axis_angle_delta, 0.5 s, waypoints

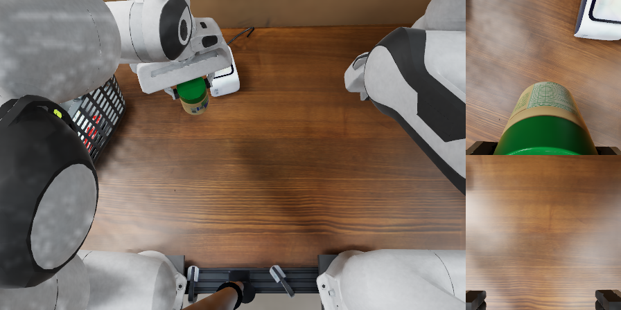R 335 -257 339, 0 2 -100, -2 -100 -2, 78. L 416 133 234, -28 -11 -95, 34 -94 1, 65. Camera 26 26 902, 32 2 -95, 0 -100 -2

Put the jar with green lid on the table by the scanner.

left position: 2.5 -8.3 -10.4; rotation: 0.46 0.89 0.03 0.9; gripper: 6.0
